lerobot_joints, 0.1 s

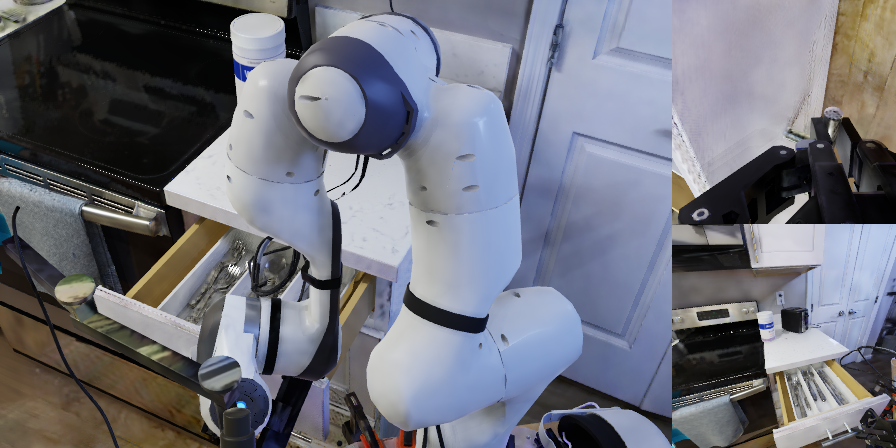R joints 16 20 43 -157 -119 134 109, 238 307 -131, 63 12 -77, -71 48 -51, 12. Camera -460 228 840, 74 -11 -66, -14 -99 1
{"j1.pos": 16.5, "j2.pos": 20.1, "j3.pos": 43.4, "j4.pos": -157.4, "j5.pos": -119.2, "j6.pos": 133.6, "j7.pos": 109.0, "grip.pos": 14}

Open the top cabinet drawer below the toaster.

{"j1.pos": 16.9, "j2.pos": 21.3, "j3.pos": 43.8, "j4.pos": -156.7, "j5.pos": -118.3, "j6.pos": 134.3, "j7.pos": 109.1, "grip.pos": 29}
